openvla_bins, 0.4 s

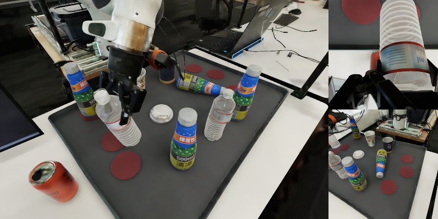R -124 16 405, -28 89 36, 75 43 -50, 63. Camera 477, -1 -71 -71

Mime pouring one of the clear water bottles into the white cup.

124 150 124 110 103 132 68
